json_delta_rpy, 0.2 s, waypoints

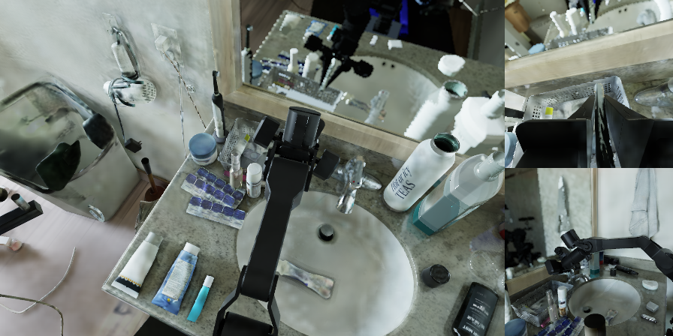R 609 82 135, 78 13 -62, -3 -97 -24, 9. Camera 153 1 755, 47 21 -86, 40 -92 0

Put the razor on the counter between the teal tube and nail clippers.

{"arm": {"position": {"x": -46.2, "y": -9.5, "z": 10.1}, "rotation": {"roll": 0.7, "pitch": -0.2, "yaw": -2.5}, "grip": 0.04}}
